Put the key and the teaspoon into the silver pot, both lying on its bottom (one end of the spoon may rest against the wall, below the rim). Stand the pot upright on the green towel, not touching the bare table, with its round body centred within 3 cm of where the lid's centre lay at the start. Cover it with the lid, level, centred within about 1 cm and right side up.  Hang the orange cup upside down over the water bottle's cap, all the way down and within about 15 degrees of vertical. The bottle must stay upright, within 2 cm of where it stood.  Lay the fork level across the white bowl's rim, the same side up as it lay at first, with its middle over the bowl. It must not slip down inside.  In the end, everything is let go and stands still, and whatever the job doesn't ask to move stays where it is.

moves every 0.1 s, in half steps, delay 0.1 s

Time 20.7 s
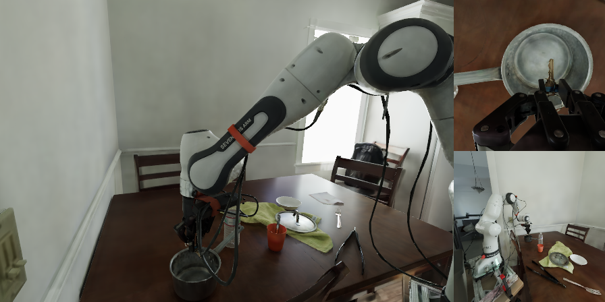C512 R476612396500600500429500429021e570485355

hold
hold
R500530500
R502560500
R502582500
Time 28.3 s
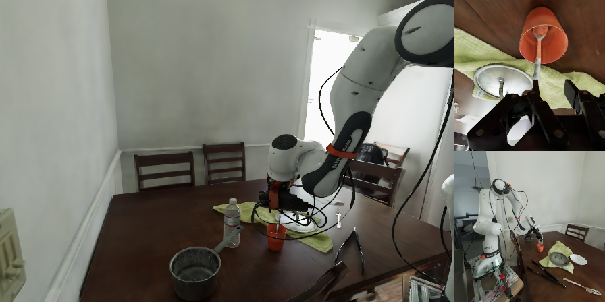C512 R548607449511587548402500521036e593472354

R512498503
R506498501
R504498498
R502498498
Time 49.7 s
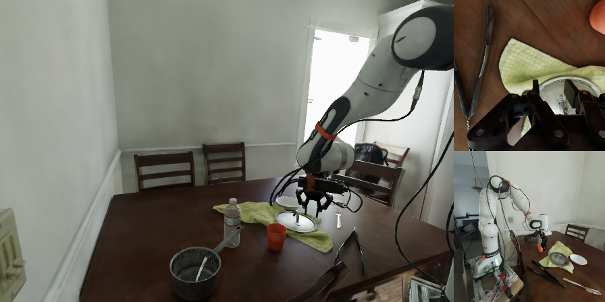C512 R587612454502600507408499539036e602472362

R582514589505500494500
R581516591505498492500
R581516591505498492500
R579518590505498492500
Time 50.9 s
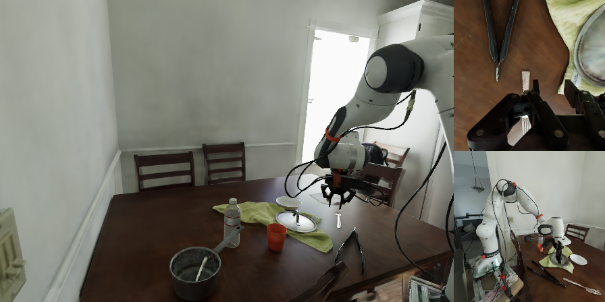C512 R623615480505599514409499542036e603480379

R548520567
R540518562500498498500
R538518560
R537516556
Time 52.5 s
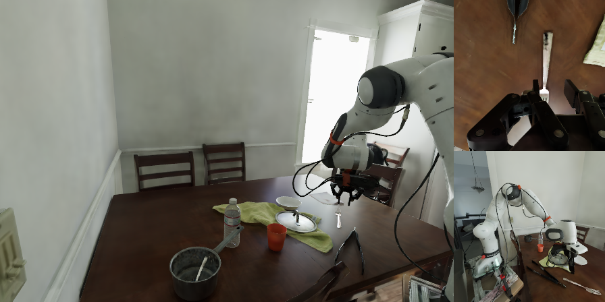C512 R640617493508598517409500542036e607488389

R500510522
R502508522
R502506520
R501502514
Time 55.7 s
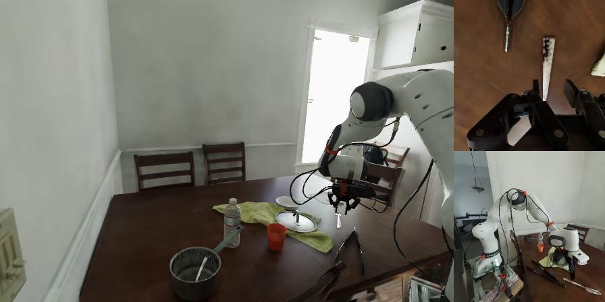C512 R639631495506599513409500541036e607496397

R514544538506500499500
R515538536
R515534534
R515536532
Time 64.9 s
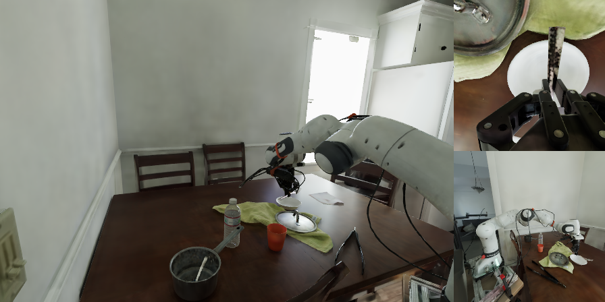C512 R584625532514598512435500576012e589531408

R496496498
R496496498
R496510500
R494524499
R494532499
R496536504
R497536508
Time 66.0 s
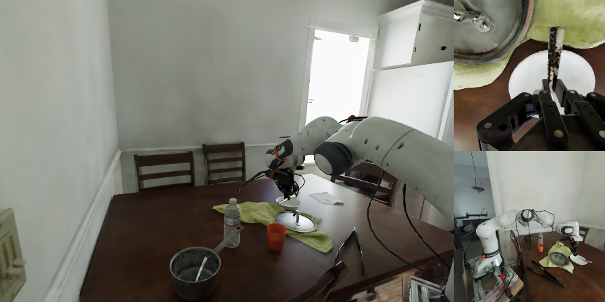C512 R583629530514598510435501576012e588532408

R499532514
R498526516
R498522516
R498516518
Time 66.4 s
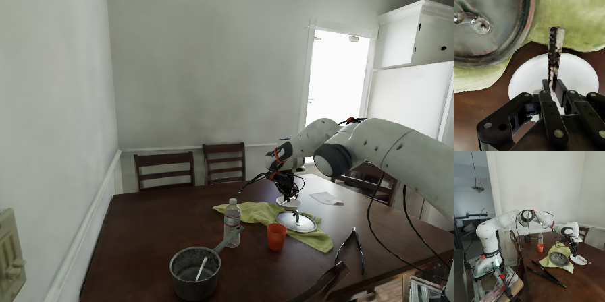C512 R584632530514598510435502576012e588533408

R498514518
R498514518
R498514518
R498512516504500502520
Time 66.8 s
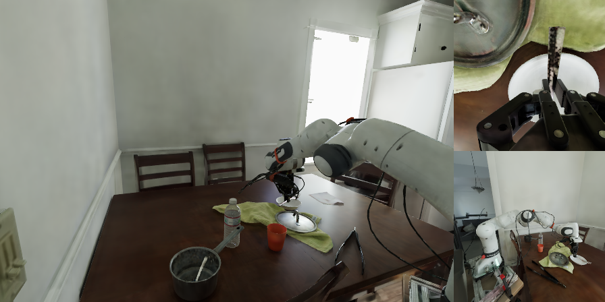C512 R584632530514598511435501576012e588534408

R499510514504500502520
R499506512502502502520
R497502508500502502511
R496500504
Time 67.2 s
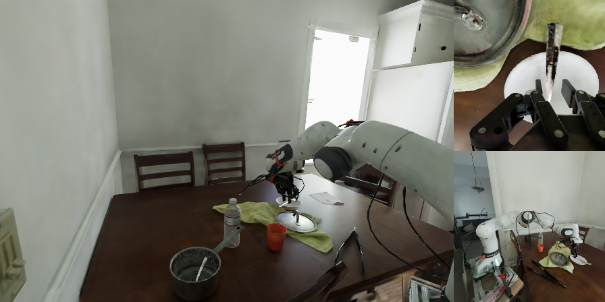C512 R584634532514598512434500575031e589536408

hold
R499498494
R499498492
R501498492
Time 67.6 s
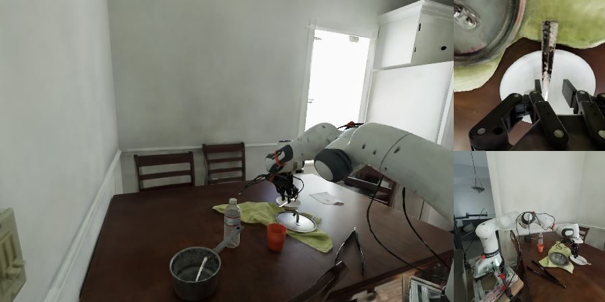C512 R583634533514598513435499576031e589537409

R501498494
R502498496
R502498496
hold
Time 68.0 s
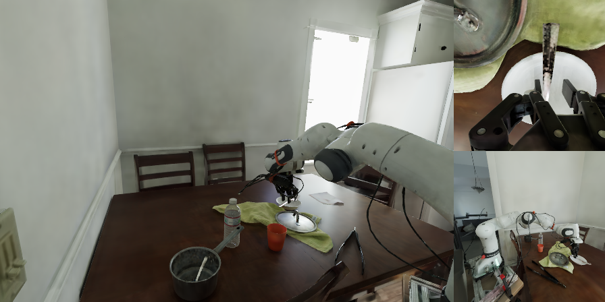C512 R583634532514598512435500576031e589537409

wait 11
R500496498
R500496498
R501466494500498500500
R501438490
R500430464498482504500
R498432436493466505500
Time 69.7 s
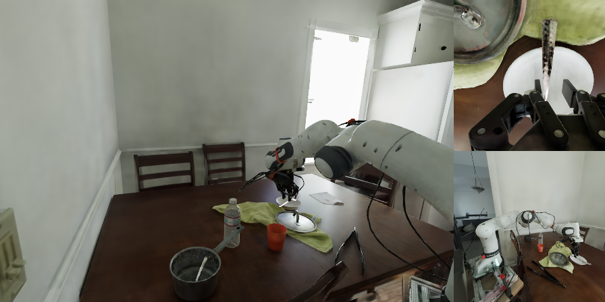C512 R584629532513598512435499576031e589533408

R498454436493468505500
R496466421493462507500
R493474411495456510500
R494476401495450512513
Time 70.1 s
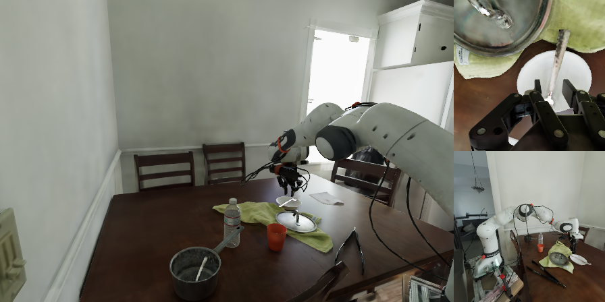C512 R584621525510599510425501566031e587519403

R494470395495446512513
R495464391495444514511
R495460393495444514500
R496468421499458510500
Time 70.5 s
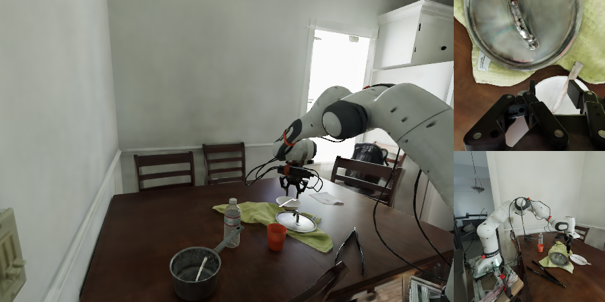C512 R584618511502600506411499546045e588505397

R497470433499462508500
R500474444501466508500
R501478450501466506500
R503482468504474504500
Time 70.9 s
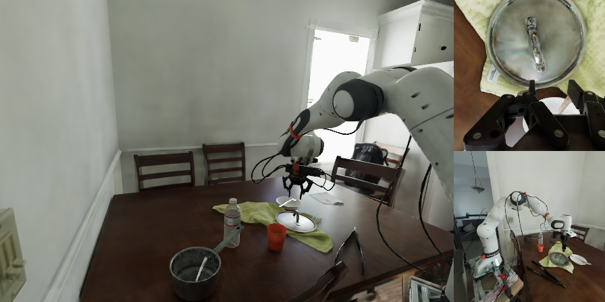C512 R583614499497600502404496529045e591495391

R504484476506476505500
R506486484506478505500
R507486487506480503500
R507486493506482503500
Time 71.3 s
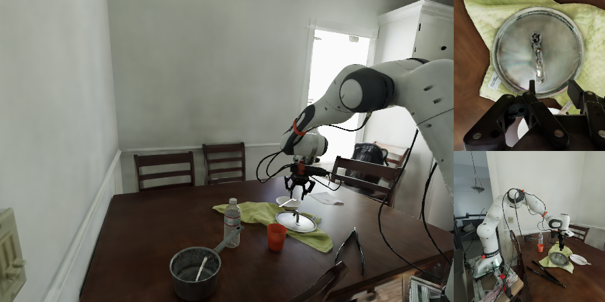C512 R583612493494600500402494520045e593490387

R506488499506486503500
R506488501506486503500
R508490501506486501500
R508488501506486501500
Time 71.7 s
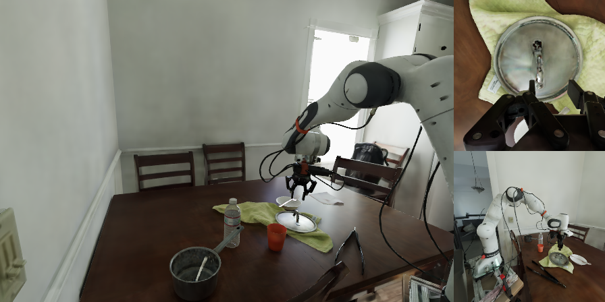C512 R583611489493600499401493514045e595488385

R508490505506488501500
R507490511506490501500
R507492515506492501500
R508494517506494499500
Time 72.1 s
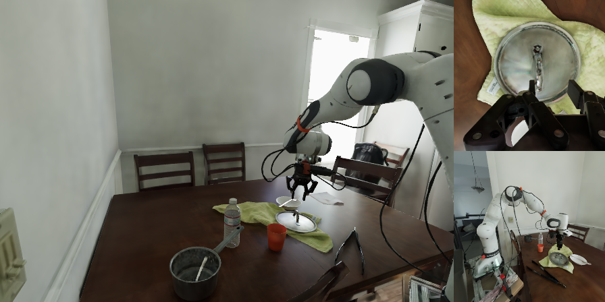C512 R583611487492600499401492511045e595487384

R508496517506494499500
R508496519506494499500
R508496517506496499500
R507496513
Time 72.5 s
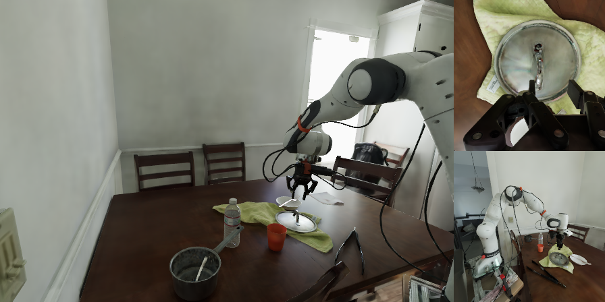C512 R583610488492600500401492509045e596487384

R503498508
R500500504
hold
hold
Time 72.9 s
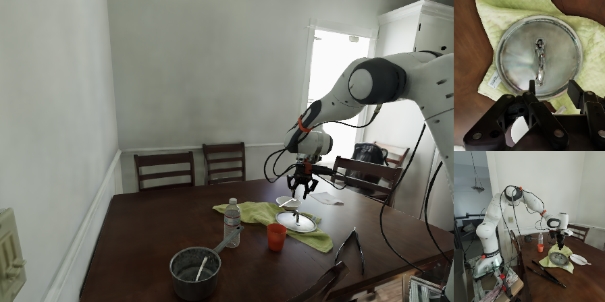C512 R584610489492600501401492508045e596487384

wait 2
R500530502500504500500
R498558504500508500500
R498566504500508500500
R497578506500512500500
R497576508500512502500
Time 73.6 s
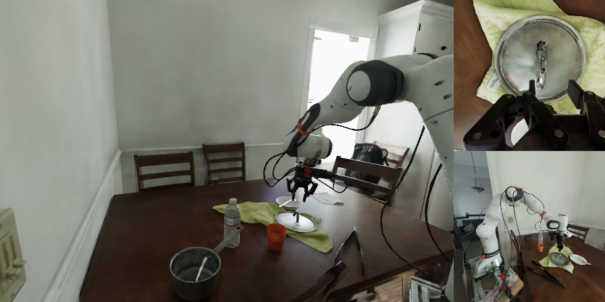C512 R584615489493600502401493509045e596488386

R495570510500512502500
R495560510500512502500
R495548510500512502500
R495538512500510502500
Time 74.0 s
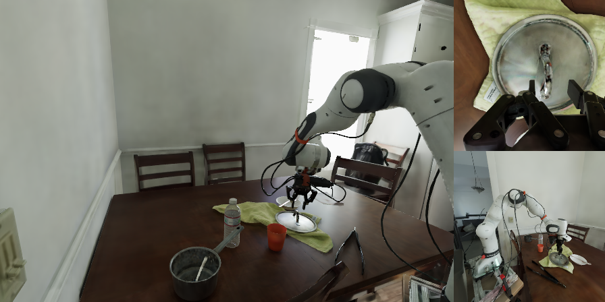C512 R584623489493600502401493511045e594492389

R495534512500508502500
R495532514500508502500
R495532514500508502500
R495532514500508502500
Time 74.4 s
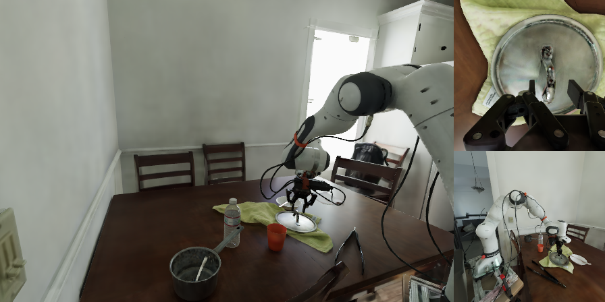C512 R584627488493600502401493512045e594493390

R492532515500506502500
R492526515500506502500
R492522515500506502500
R494516518502506502500
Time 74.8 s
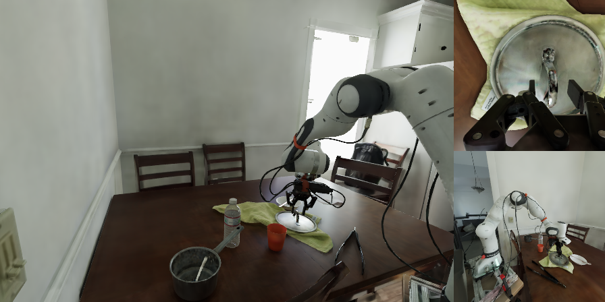C512 R584629488493600501401493513045e593494391

R494514518502506504500
R494514518500506504500
R495512514
R497510510500502500460
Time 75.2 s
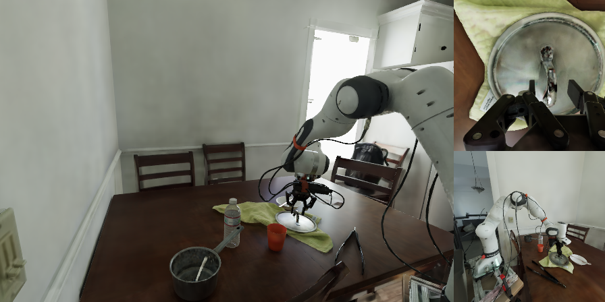C512 R584630489492600502401492515045e593495392

R497506506500500500460
R498502502500500500460
R498498498500500500467
R498496498500500500477
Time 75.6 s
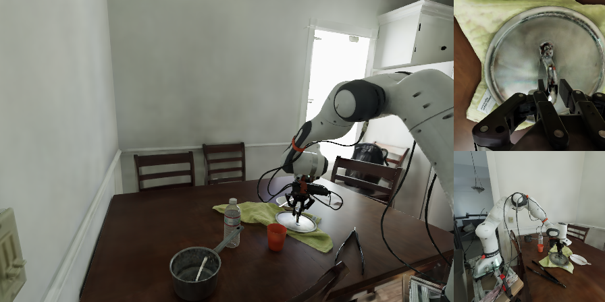C512 R583632490492600502402492515018e593497393

R500496496500500500486
R500496496500500500486
R500496496500500500486
R500496496
R500496496
R500496496
R500496496
R500496496
R500496496
R500496496
R500496496
R500496496
R500496496
R500496496
R500496496
R500496496
R500496498
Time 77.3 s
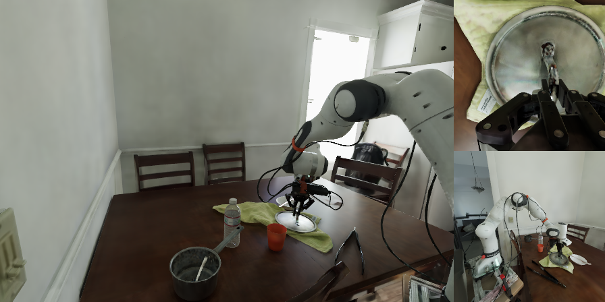C512 R583631490492600502402492515014e593497393

hold
hold
hold
hold
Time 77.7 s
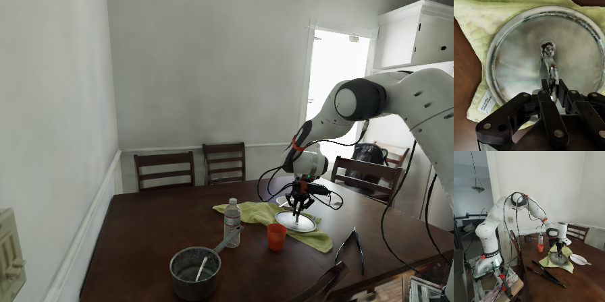C512 R583631490492600502402491515014e593496392

hold
R502478500
R500454500
R495412487
R489378471498502500490
R480386444496504498490
R472408423496506498490
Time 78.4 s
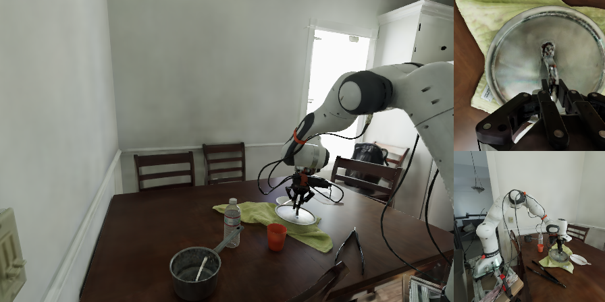C512 R582620490492600504402491515014e593491388

R479446430496504498490
R478468421494504497490
R480474420496506496490
R478470417496508496490
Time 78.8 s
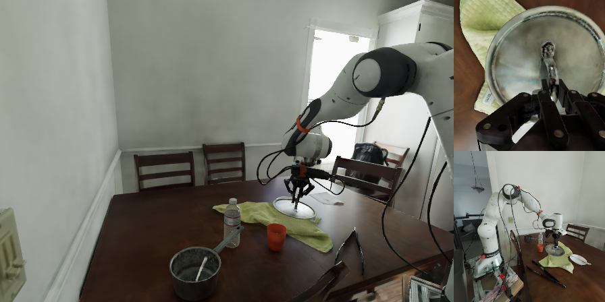C512 R577610480491600503402491517014e595482378

R472464415498508496490
R468458414502508496490
R468456414502506496490
R470454415504506496490
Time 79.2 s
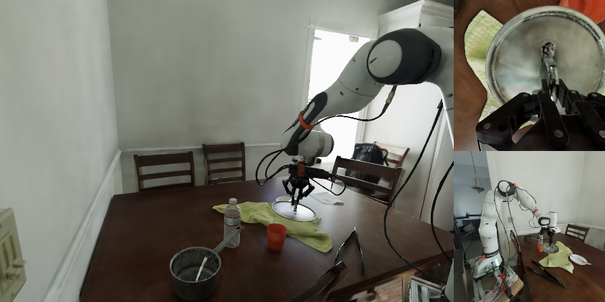C512 R572607467492600500402493521014e597476370

R470454417504508496490
R470454419504508496490
R468456420504508498490
R466456422504508498490
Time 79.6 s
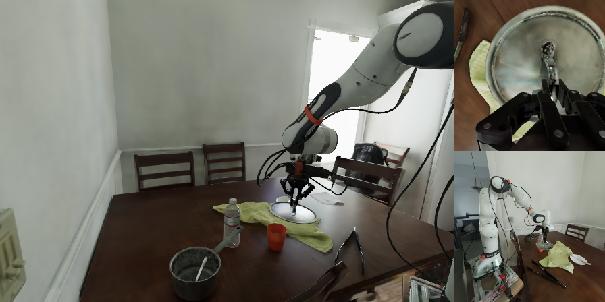C512 R566601454494600500403494523014e602471360

R465456424504508498490
R461458426504508498490
R455460425504508498490
R451462425504508498490
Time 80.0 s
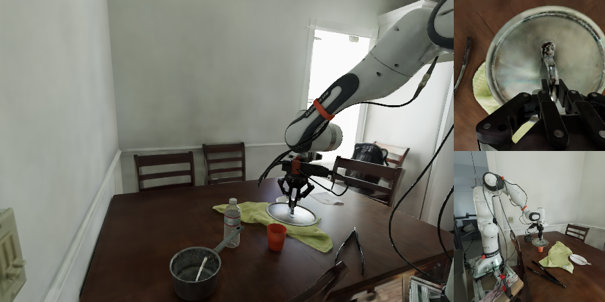C512 R561596442494600500404494527014e608467351

R447466428502508498490
R443468430502508496490
R442472434502508496490
R436476439502508496490
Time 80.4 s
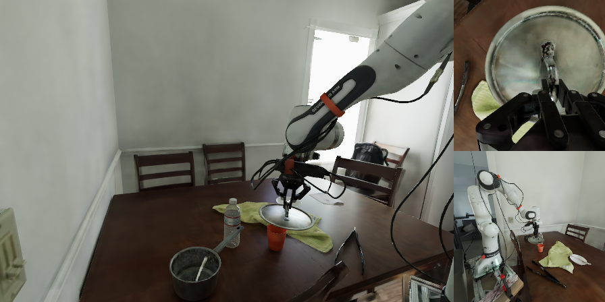C512 R552593430494600501405494530014e613466345

R433480443502510496490
R431484447501510494490
R426488452501508494490
R422492458501508494490
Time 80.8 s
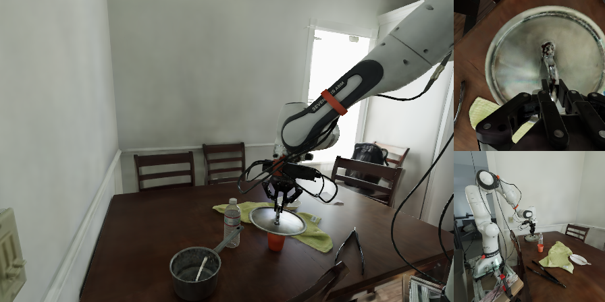C512 R541592419494600501406494533014e613465342

R417496464503508494490
R410500473503510494490
R403506480501510494490
R399514488501508492490
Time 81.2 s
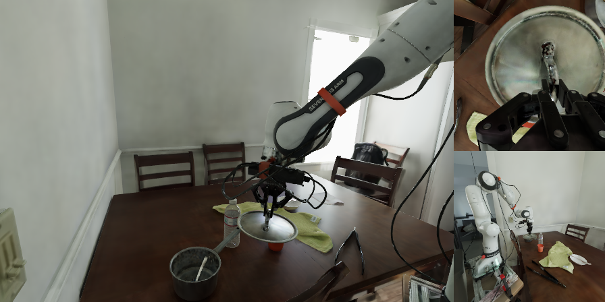C512 R531591410495600501407494536014e611465341

R394520493501508492490
R390526495501508492490
R388528495499510494490
R386530495499510494490
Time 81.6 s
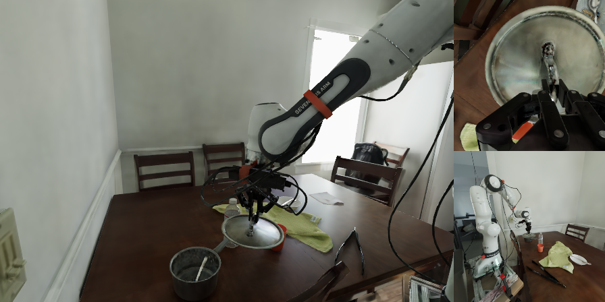C512 R518593405496600502408495539014e604467344

R384530494499510494490
R384530492499508494490
R382532492499508494490
R382532490499508494490
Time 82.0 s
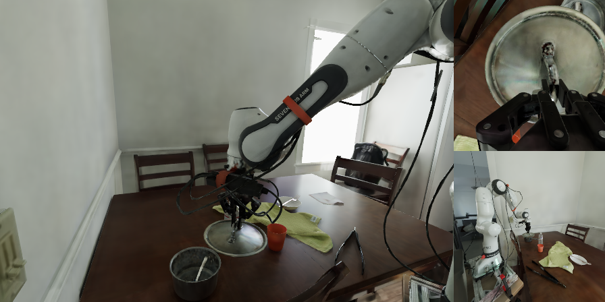C512 R505596401497600502409496542014e594470347

R384532490499510494490
R410526499498508496490
R418524500498506496490
R426522501498506496490
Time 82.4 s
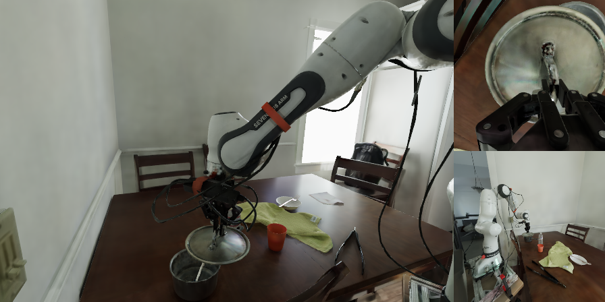C512 R492600398497600502410497544014e585473349

R428520501498506496490
R430518499498506496490
R438518498498506496490
R444516500498506496490
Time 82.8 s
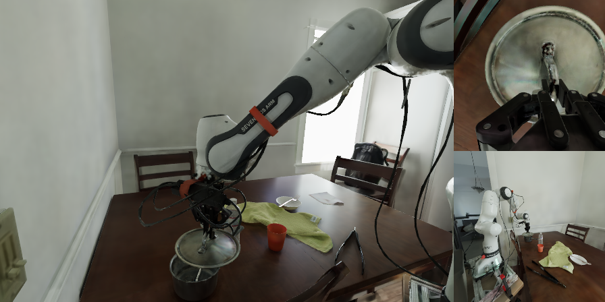C512 R485601397498600502411497546014e580476350

R457514504498504496490
R461512504498504496490
R463512504498504496490
R462512502498504496490
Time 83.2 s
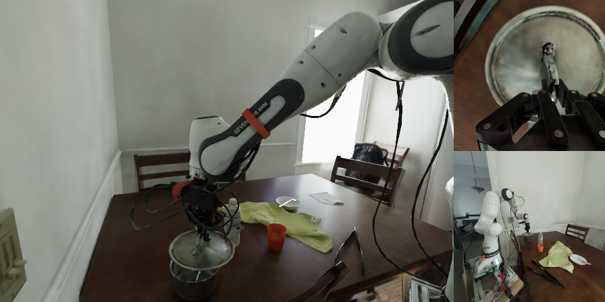C512 R481602396498600501411498546014e577478350

R460512502
R460514500
R466512503
R471512505
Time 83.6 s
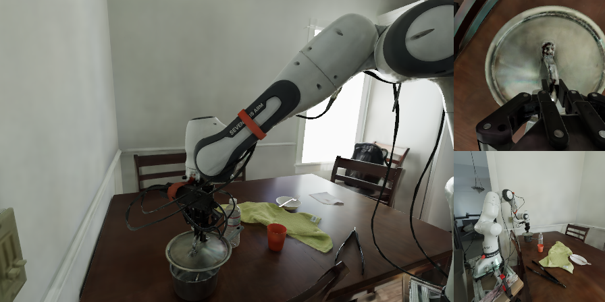C512 R479603395498600501412498547014e575479351

R475510506
R477508506
R479508506
R479508506
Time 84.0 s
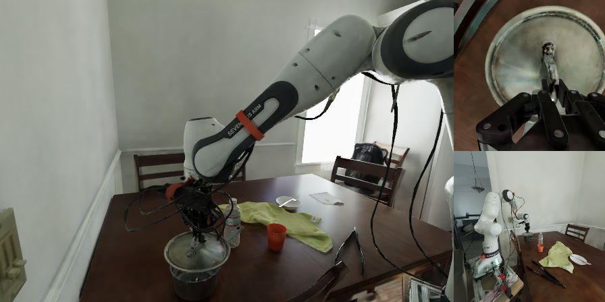C512 R478603395499600501412498547014e574480351

R479508506
R481504506
R487502507
R495498506
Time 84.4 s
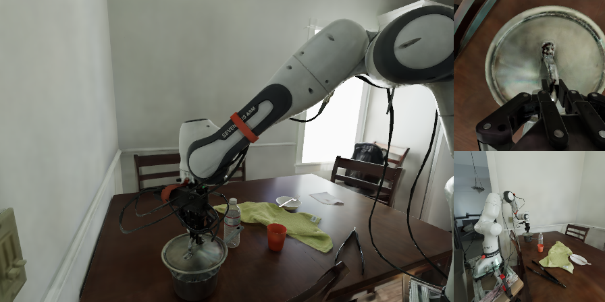C512 R476605395500600500412500548014e572482352

R502496504
R504496502
R506496501
R506496501
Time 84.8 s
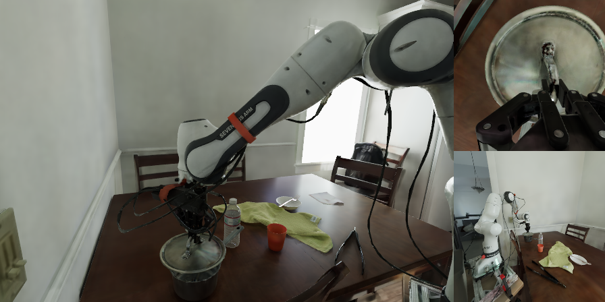C512 R475605396500600500412500548014e571482352

R506496499
R504496498
R504496498
R504496498
R504496498
R504496498
R504496498
R504498498
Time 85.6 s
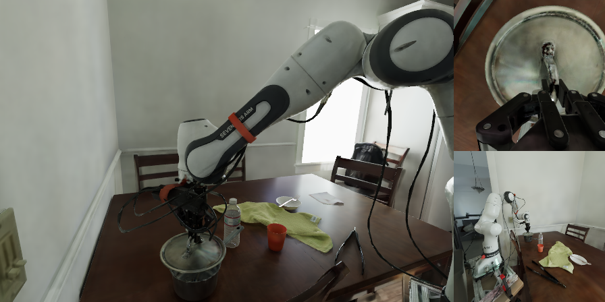C512 R475604396500600501412500548014e572482352

R504498498
R504500498
R504502498
R504502498
hold
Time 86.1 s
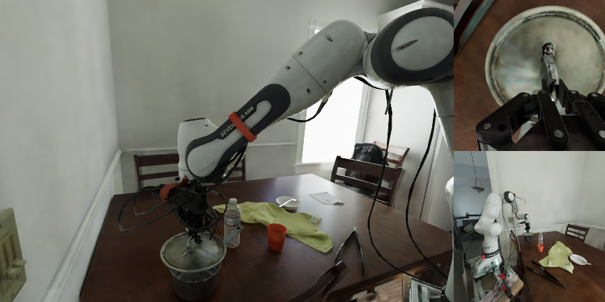C512 R475604396500600501412500548014e572482352

hold
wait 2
R502518502
R506532503
R506536503
